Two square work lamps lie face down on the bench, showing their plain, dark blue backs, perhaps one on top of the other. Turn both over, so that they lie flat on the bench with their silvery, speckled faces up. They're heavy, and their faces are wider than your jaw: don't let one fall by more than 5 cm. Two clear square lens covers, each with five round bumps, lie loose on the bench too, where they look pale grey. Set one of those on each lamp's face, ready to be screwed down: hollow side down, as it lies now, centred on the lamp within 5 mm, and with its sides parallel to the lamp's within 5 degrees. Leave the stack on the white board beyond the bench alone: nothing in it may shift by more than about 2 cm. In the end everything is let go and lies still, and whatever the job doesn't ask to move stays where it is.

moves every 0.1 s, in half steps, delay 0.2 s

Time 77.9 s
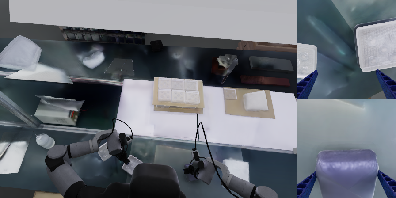C561 R579824304496596528598499518103e622722251 L460816318506600494575491434103e400732298

R444488519521492506490 L442520533499508502500
R444488519521492508490 L445518531499508502500
R441486524525492507490 L440520532500510500500e488506484
R442490520522492509490e489546480 L443520529499508502500e490508484
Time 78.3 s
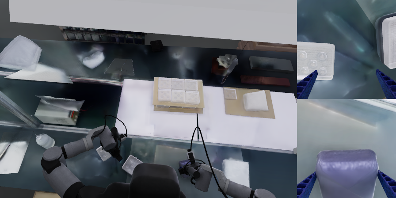C561 R569822309491589544597499523103e621726248 L449820325506600493569491428103e396730296

R440490520521492508490 L443520529499508502500
R440490526523492507490 L442520535500510500500
R440490526522492509490 L443520531500508500500
R439494523522492511490 L468512516
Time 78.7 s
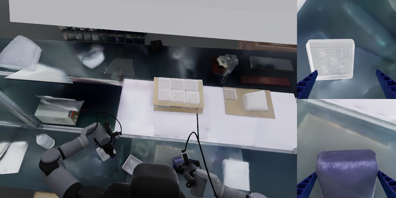C561 R560820313485582556596499527103e620733245 L439823330505600493563491423103e395730294

R436494527524490509490 L489504503
R443494523521492508490
R445496523519492508490
R437496529524490511490
